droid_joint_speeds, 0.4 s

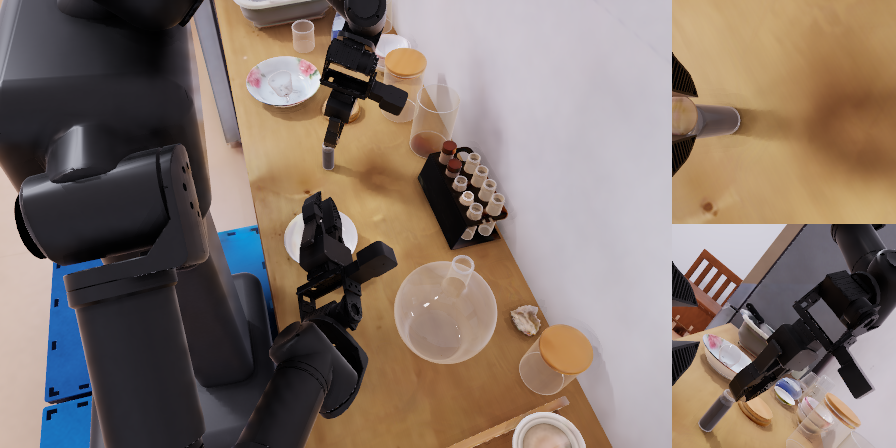R joints -9 -57 61 -114 -75 1 35, 240 10 202, 13 99 0, 64 -8 -76, 24. L joints -86 51 -111 -96 131 67 46, 320 267 94, -16 10 -98, -50 -86 -1, 25. Camera 141 -545 935, 13 56 -82, 97 -22 0

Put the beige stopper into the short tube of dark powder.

[0.00, 0.00, 0.00, 0.00, 0.00, 0.00, 0.00, 0.74, 0.07, 0.27, 0.11, -0.31, -0.29, -0.18, -0.10, 0.84]
